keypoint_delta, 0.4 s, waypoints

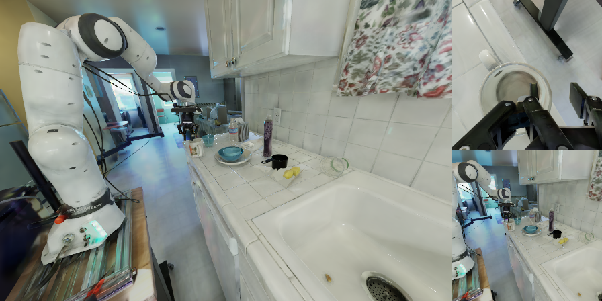R -251 261 849, -5 93 -35, -99 -1 11, 39. Camera 585, -3 38 92, 100 7 0

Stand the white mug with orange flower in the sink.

R503525501463500508540502500
